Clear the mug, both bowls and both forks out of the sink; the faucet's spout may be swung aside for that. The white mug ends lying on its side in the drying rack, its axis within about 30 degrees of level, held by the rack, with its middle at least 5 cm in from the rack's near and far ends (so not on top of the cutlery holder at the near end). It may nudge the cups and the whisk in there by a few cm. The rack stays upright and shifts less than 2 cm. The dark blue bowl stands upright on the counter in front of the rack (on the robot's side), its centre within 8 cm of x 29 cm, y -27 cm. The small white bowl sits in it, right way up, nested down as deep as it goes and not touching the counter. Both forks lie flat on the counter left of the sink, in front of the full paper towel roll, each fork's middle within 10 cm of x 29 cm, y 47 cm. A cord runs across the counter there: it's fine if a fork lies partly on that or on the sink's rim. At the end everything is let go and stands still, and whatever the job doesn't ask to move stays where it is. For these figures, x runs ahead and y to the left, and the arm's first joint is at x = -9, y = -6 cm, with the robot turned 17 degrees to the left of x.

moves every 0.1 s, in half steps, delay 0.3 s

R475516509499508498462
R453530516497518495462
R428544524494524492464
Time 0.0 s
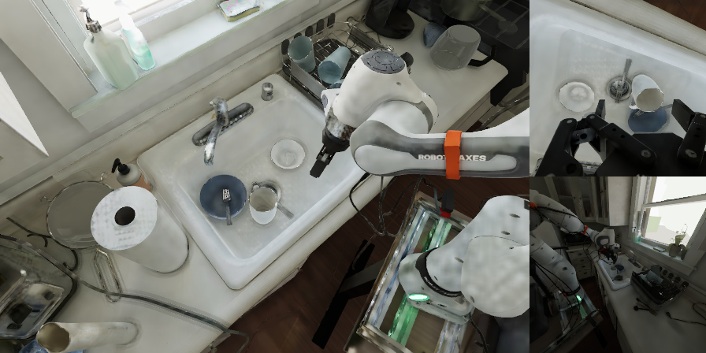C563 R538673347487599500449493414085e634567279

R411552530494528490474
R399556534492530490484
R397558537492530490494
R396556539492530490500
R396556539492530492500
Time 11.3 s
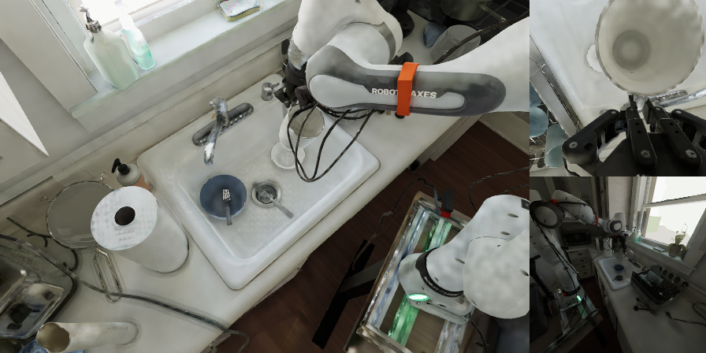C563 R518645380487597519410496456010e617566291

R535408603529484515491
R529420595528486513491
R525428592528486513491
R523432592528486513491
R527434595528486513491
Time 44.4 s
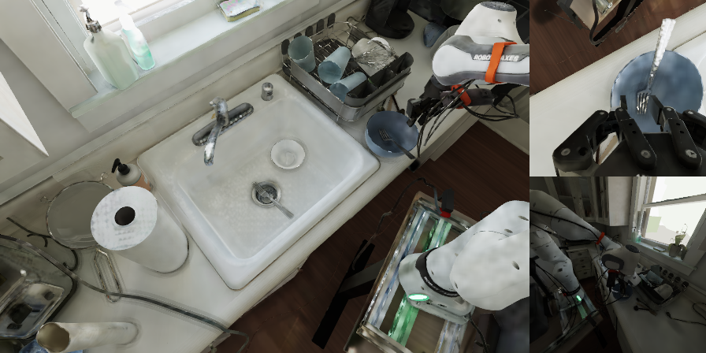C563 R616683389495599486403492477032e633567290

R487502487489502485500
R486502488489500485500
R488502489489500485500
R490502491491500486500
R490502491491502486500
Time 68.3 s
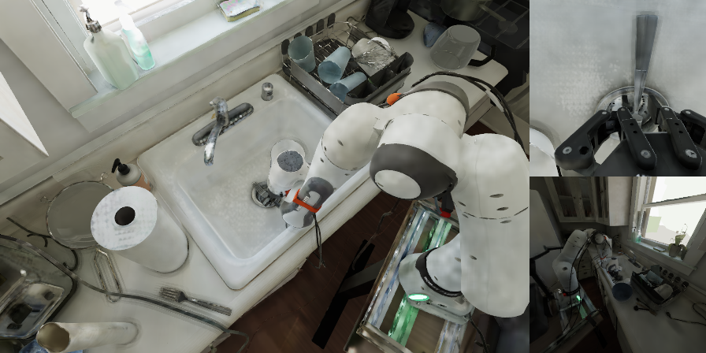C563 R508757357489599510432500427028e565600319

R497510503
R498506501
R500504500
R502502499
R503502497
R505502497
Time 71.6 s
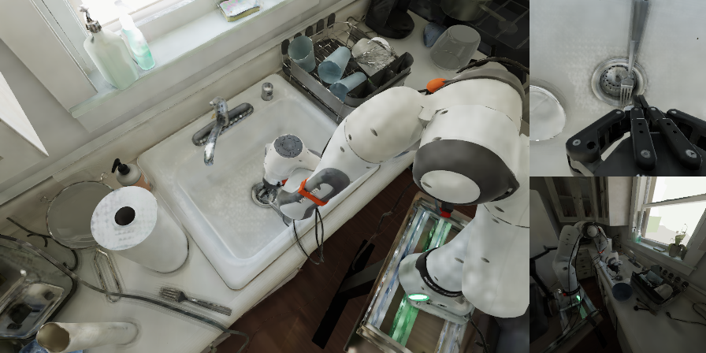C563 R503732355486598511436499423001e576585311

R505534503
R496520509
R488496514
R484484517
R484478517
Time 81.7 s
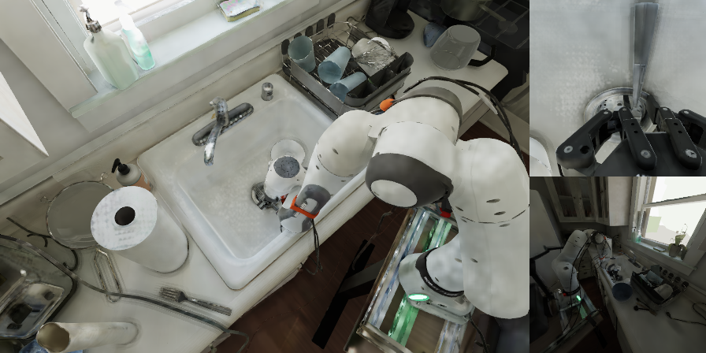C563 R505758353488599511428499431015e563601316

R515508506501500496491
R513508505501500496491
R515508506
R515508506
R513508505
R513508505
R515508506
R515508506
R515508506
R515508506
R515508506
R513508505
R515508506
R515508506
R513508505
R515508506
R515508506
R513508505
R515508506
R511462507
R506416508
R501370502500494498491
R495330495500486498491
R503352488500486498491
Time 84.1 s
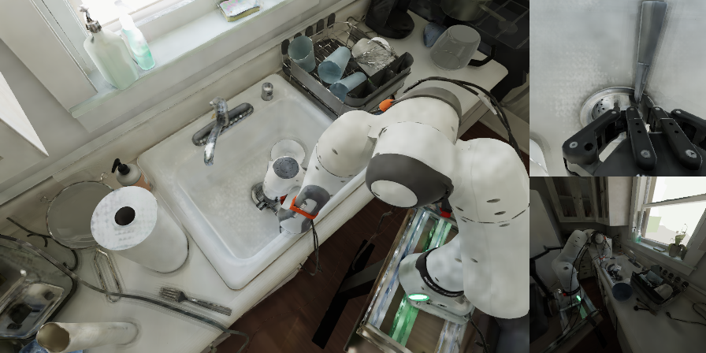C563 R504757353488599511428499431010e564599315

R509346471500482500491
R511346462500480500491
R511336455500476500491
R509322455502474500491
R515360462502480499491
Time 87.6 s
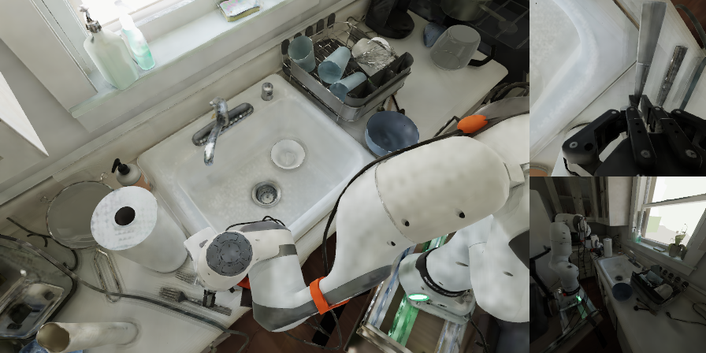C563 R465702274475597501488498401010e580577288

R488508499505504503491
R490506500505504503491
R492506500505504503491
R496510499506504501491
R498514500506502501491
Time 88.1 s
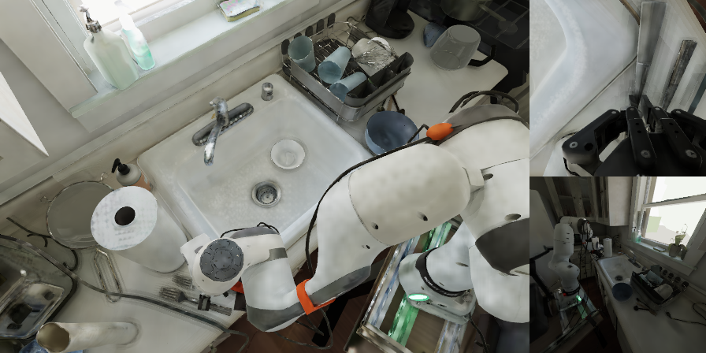C563 R461707273474597501488497401010e574581289

R500518500506502499491
R502518500506502499491
R506516501
R508516502
R508516500
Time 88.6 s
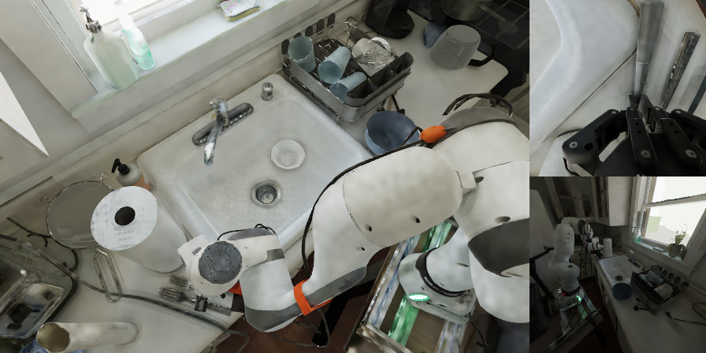C563 R460708272473596501488498401010e573582288

R508516500
R508516500
R510516502
R510516502
R510516500
R510516500
R510516502
R510516502
R510516500
R510516502504504499523
R510516502504504499523
R510516500504502499523
R506504499504502501513
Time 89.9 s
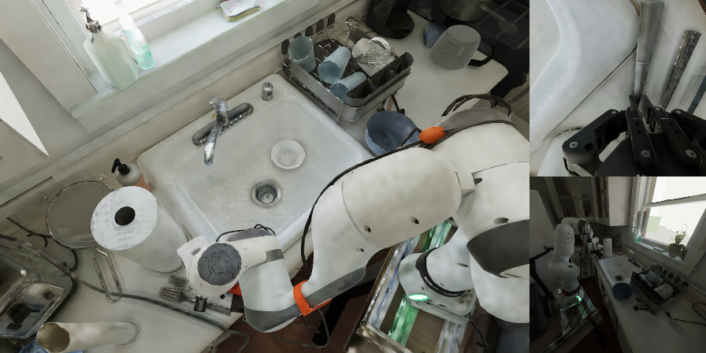C563 R459708272473596501488498401010e572582288

R507502504
R508502508
R508502508
R509502506
R509502506
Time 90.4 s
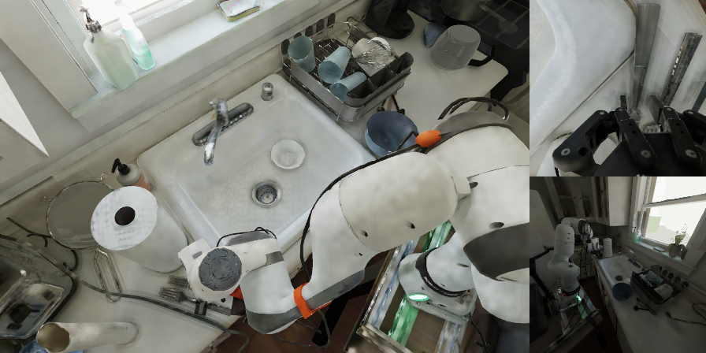C563 R460710272473596503487499401033e572583287

R509502506
R509502506
R509502506
R510456509506504493500
R512410511509508490500
R525386533513510487500
R536368548515512487500
R553392560515512487500
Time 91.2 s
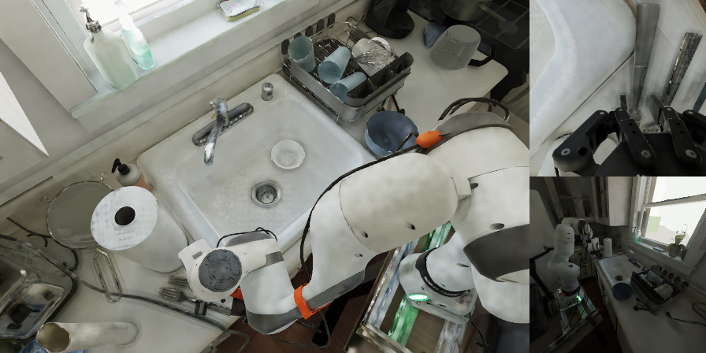C563 R460709272474596504486500401033e572582287

R566424567513512489500
R573456571509510490500
R579476574509510490500
R581482575509508490500
R580480577509506490500
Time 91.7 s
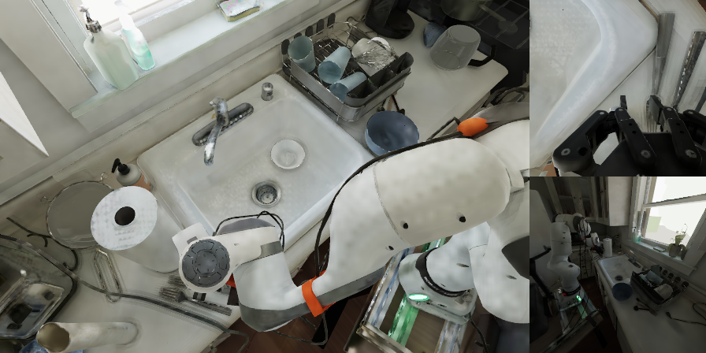C563 R465696284482597515479511403033e580577286

R580476577510504492500
R580474579510504492500
R582474579510502492500
R580476579510502492500
R580478579510502492500
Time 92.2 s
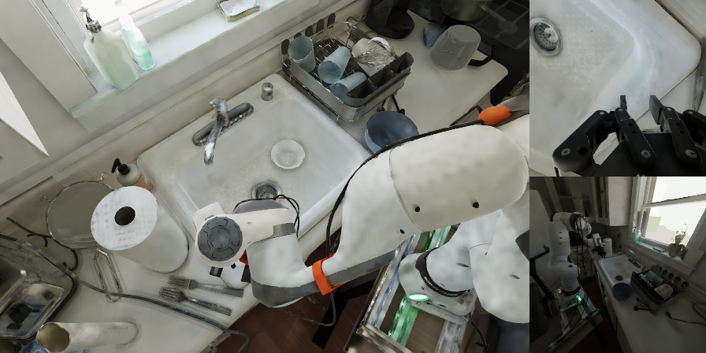C563 R476698298489597520474517405033e585575288

R578480576510502492500
R576482578510502492500
R574484577509502490500
R570488578509502490500
R568490578509502490500
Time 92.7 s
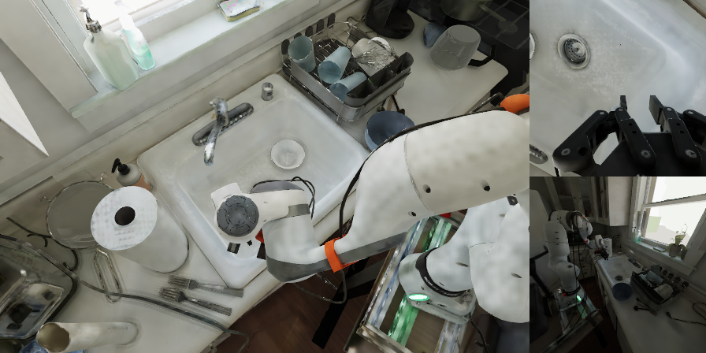C563 R487700314495596526470523407033e589573290

R564494577511502490500
R562496576511502490500
R558500578511504490500
R553506579510506492500
R549512578510506492500
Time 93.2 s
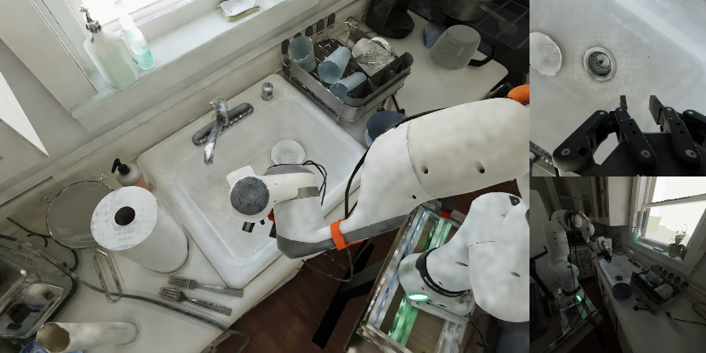C563 R497703329501595532469530410033e590572292

R543520578510508492500
R535526576510508492500
R529530575510508492500
R519532576510508492500
R510534578510508494500
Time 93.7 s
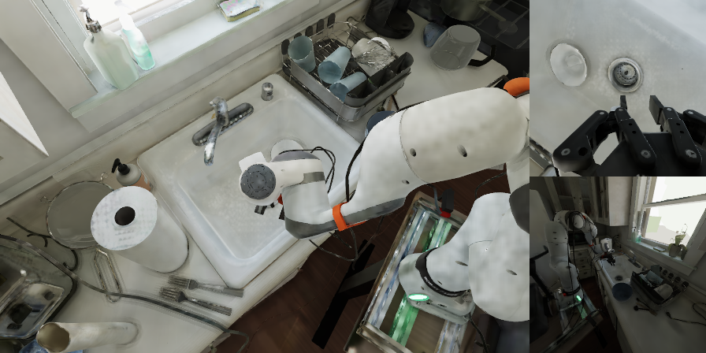C563 R505707343508593537468537413033e589573295

R506538579510508494500
R503540581509506496500
R501542581509506496500
R499544580509506498500
R500546578509506498500
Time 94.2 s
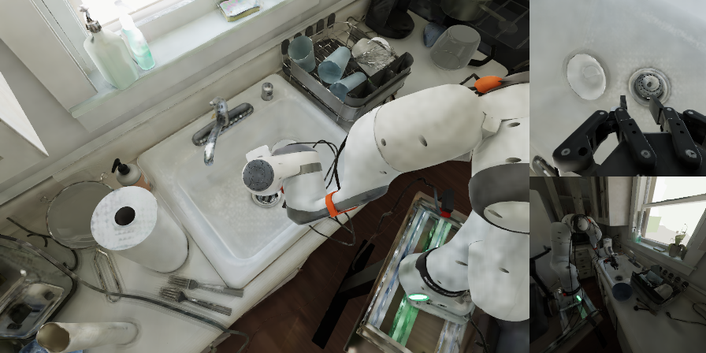C563 R512717358517589542466546418033e582578300

R500548576509506496500
R500548568507506498500
R496544559504504499500
R492536550
R488518534
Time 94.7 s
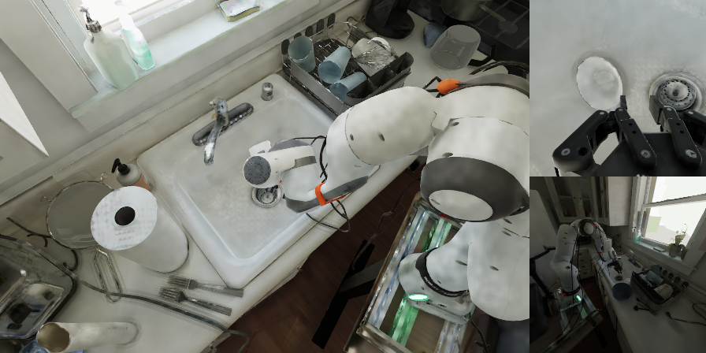C563 R516728372522586546465551422033e573585306

R487512528
R489506522
R489506520
R489504520
R490502518
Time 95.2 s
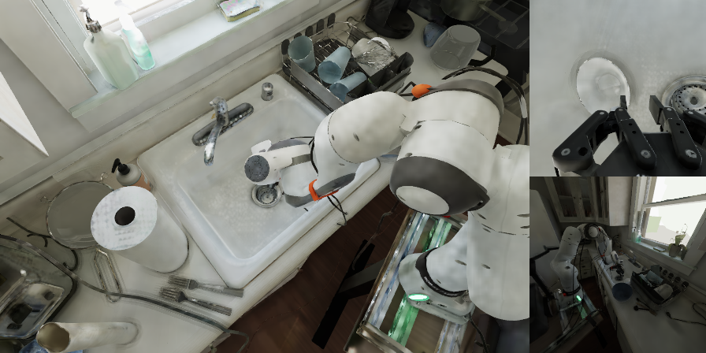C563 R517736378524585547466553422033e568591310

R490502518
R490500518
R490500516
R487496513
R485492511
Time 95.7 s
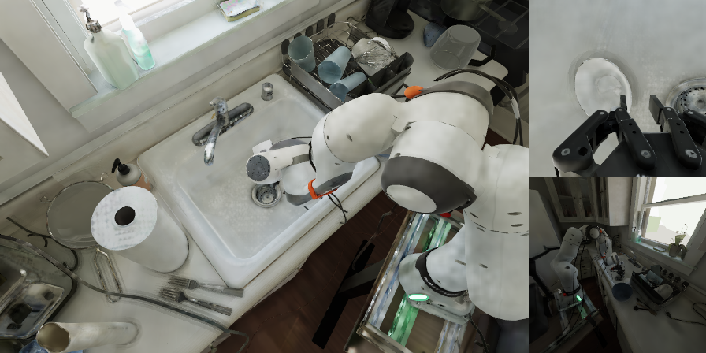C563 R518739380524585547466553422033e566594311

R484486508
R484484506
R486484505
R489484504
R494488501
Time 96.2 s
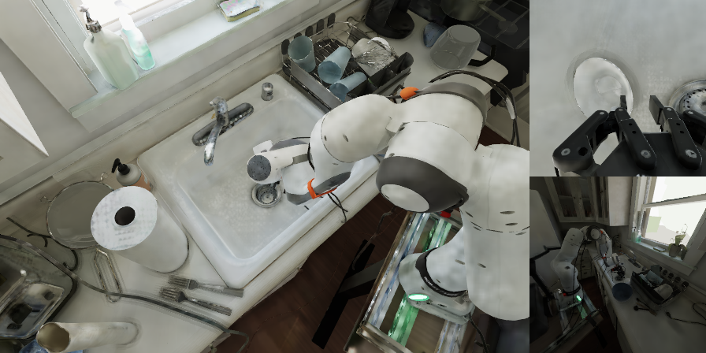C563 R518741381524585547465553422033e566595312

R497490497
R499492494
R501494494
R503496495
R505498495
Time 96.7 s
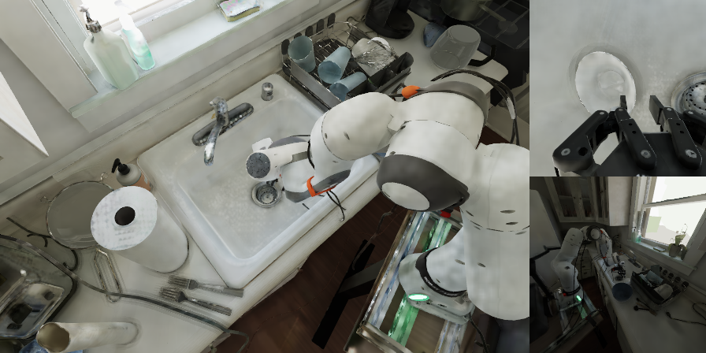C563 R516739383522585547464552423033e566595312

R507500496
R509500496
R507500496
R505498497
R502498499
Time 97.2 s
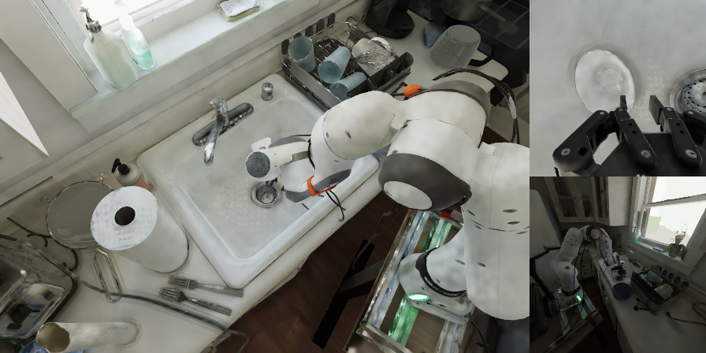C563 R516739382522586547464552422033e567594312

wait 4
R504518511
R506530520
R508542527
R504542526
R497544528
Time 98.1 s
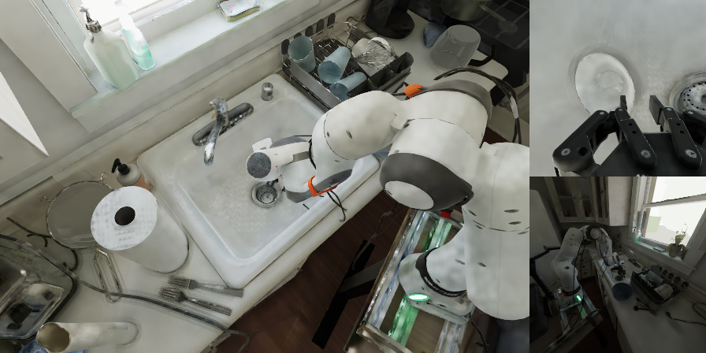C563 R517739382522585547464552422033e567594313

R489542530
R484540531
R484538531
R484538531
R485536529
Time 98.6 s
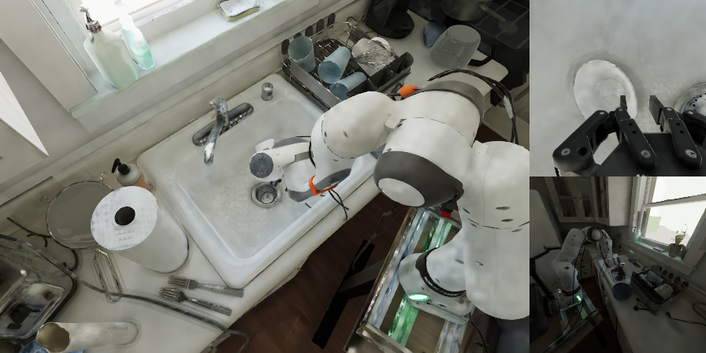C563 R520743384524585546465552422033e565597315

R485536529
R485532527
R486528525
R485524521
R483520519
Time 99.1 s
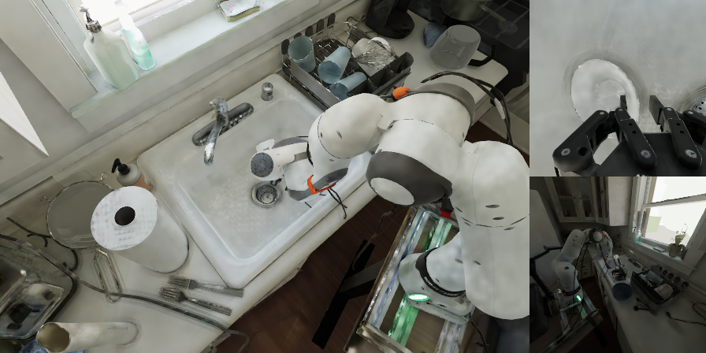C563 R521747386524585546465552422033e564599316

R483518519
R484518517
R484518517
R488516516
R491512510
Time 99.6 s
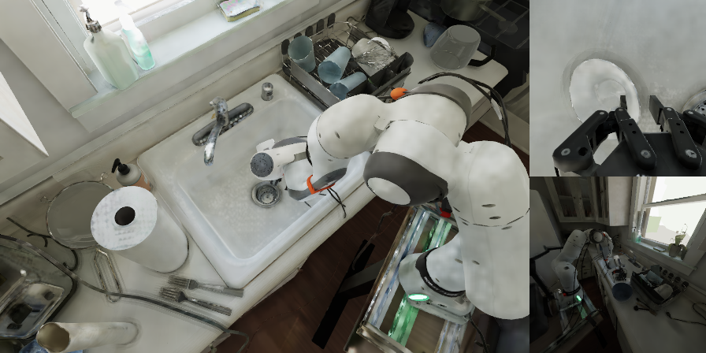C563 R520748387524585546465552422033e563601317

R494506507
R496500501
R499496498
R501494496
R503496497
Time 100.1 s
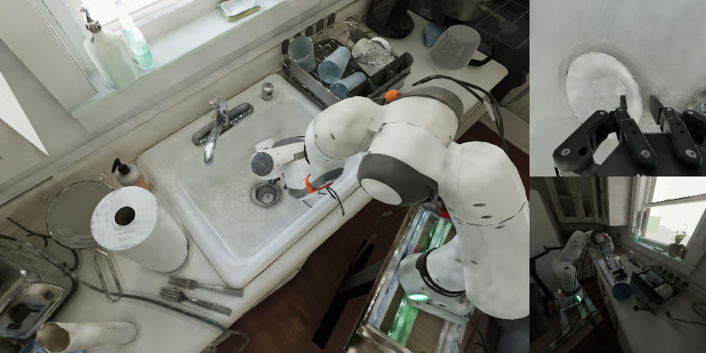C563 R519750389522586547464552422033e562603317

R503496497
R504496499
R504496499
R505496497
R503496497
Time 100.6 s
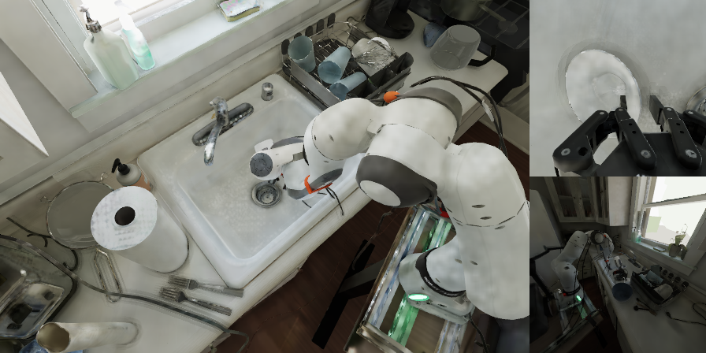C563 R518750389522585547464552423033e562603317

R503496497
R503496497500500500468
R503496497500500500468
R503496497500500500471
R503498497500500500481
R503498497500500500491
R505500497
R505504495
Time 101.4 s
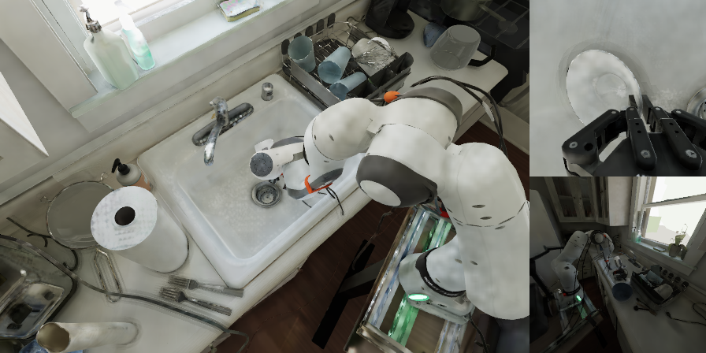C563 R518750389522585547464552423005e562603317

R503504497
R503506497
R502506499
R502506499
R502506499
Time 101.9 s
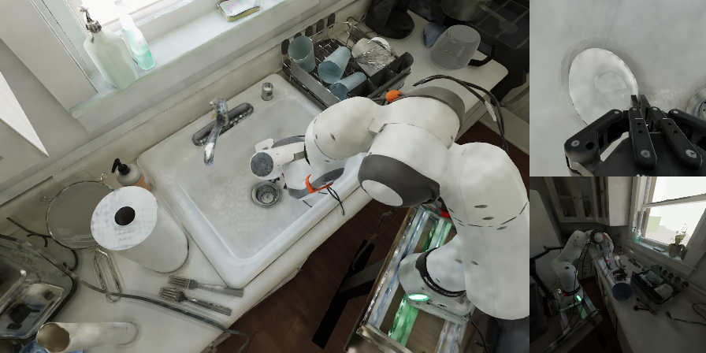C563 R518749389522585547464552423004e564600316

R506462491
R512418486
R516376477498504500497
R517342471498508500497
R519324465496512499497
R516362469496508499497
R517366463494508501497
R522368460494510501497
R522356458492514500497
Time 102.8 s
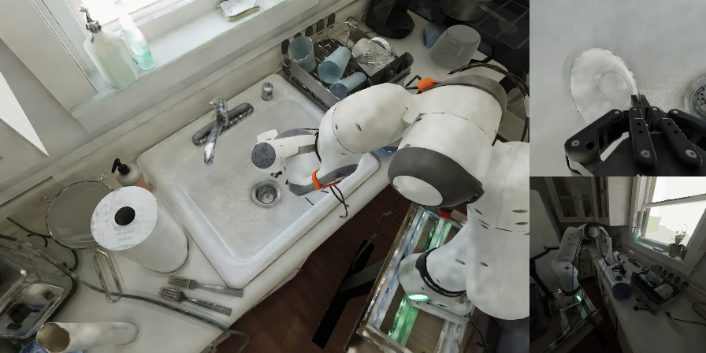C563 R521728385524585546459552425004e572589311

R521340456494514501497
R521332454493514502497
R526332451493512502497
R533334448491512502497
R546340447491512502497
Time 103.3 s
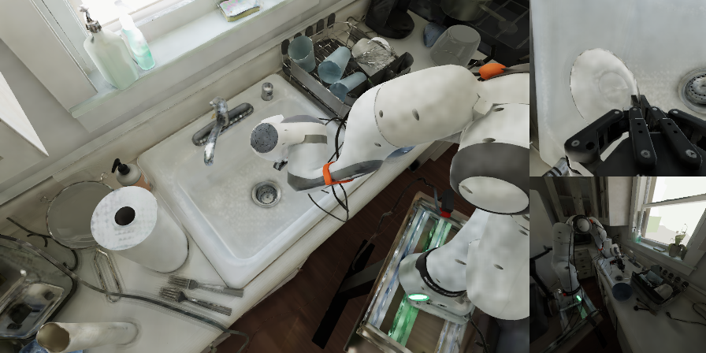C563 R524706379527587542451550429004e587577303

R554346447491514504497
R570358447491514504497
R581368445490516506497
R586392451491514504497
R585414454493512504497
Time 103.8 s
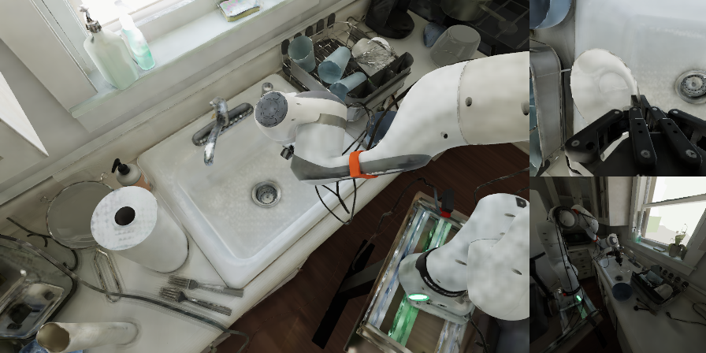C563 R531683372530588537443548433004e603569295

R585434465493510504497
R587448473492512506497
R590456485492512506497
R594462494492512506497
R594468504495508505497
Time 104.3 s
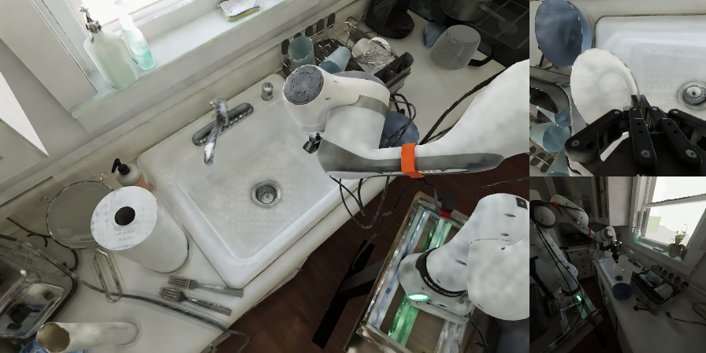C563 R547667363532590531435545439004e623566286

R594472512495502505497
R591476522
R592478530
R589482540
R586486545501494502497
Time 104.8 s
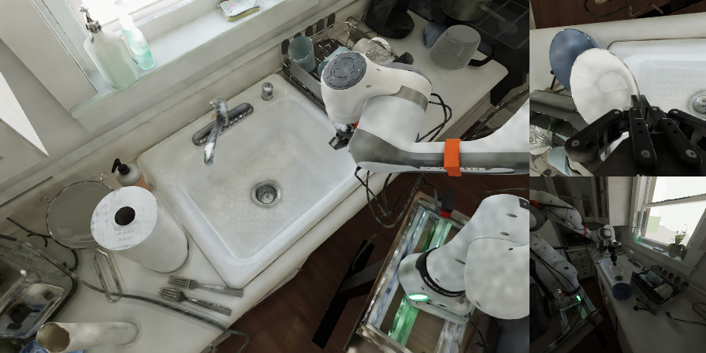C563 R564665364532591525429541443004e635567281

R580490552501494502497
R577494555501492502497
R569496558501492502497
R561494556501492502497
R550492551501494502497
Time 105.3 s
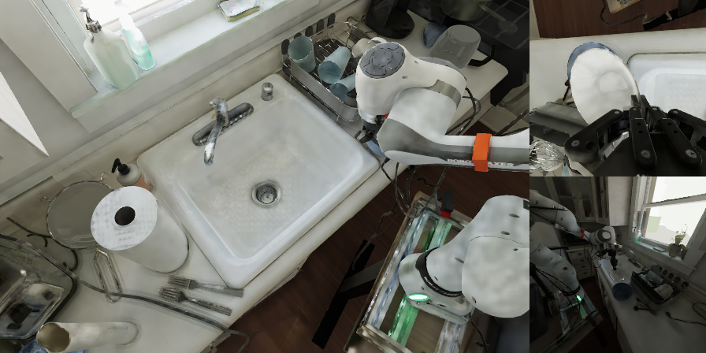C563 R581666370533591524429541443004e643569277

R532486538503494503497
R524484537503494503497
R521484534503492503497
R521484534503492503497
R521484534503492503497
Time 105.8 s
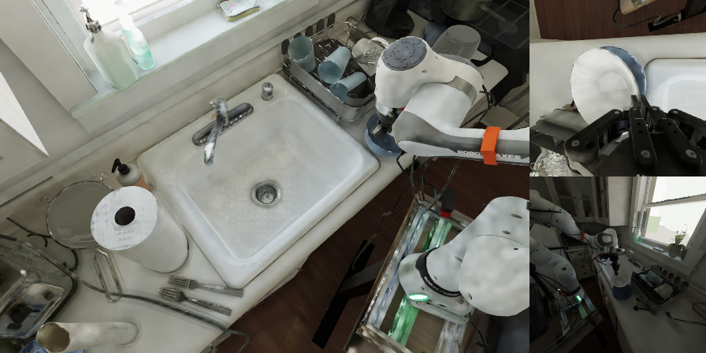C563 R591669375533591524428541443004e645570275

R521482534504494501497
R519482531502494500497
R519482531502494500497
R517482533501494502497
R513480530504494501497
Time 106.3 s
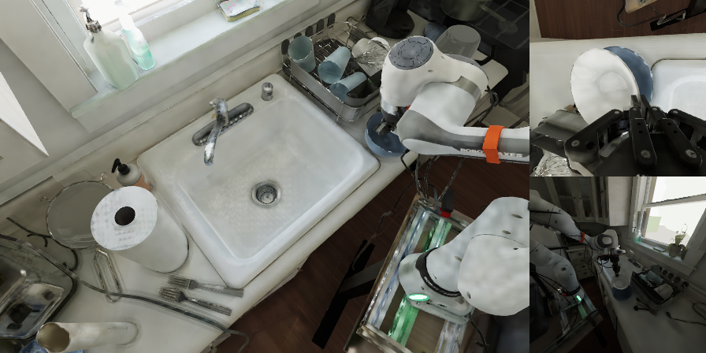C563 R594669377533591524429541443004e646570275

R508480527504494501497
R505480524504494501497
R503480523504494501497
R503478523504494501497
R503478523504494501497
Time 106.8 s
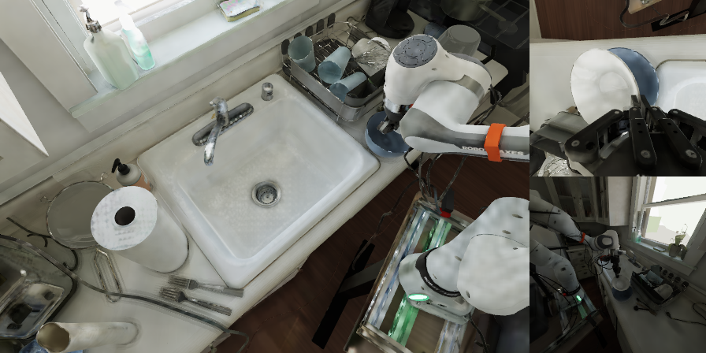C563 R596670378533591524429540443004e646570275

R503480521
R502482517
R500486510
R499492506
R498496501
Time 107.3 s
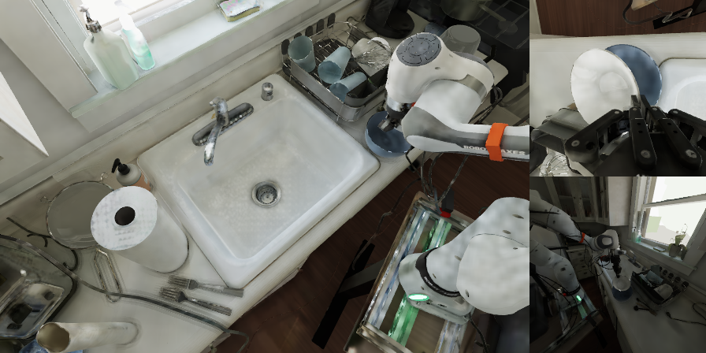C563 R596668381531591526430541442004e646570274

hold
hold
hold
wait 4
R502530499
R502558500
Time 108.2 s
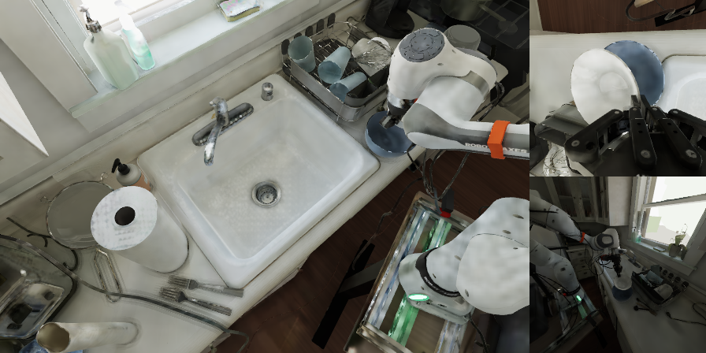C563 R596667382531591527430541441004e645570275

R500582500
R500600502
R500600502
R500590502
R500576502
R500552502
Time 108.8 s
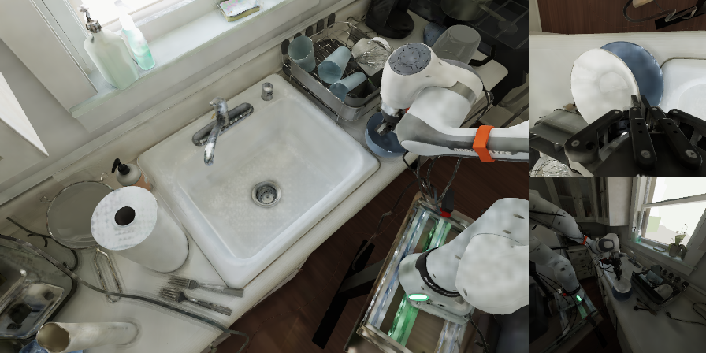C563 R596678382533591526431542440004e641568278

R500542502
R500536502
R498534500
R499534498
R499532498
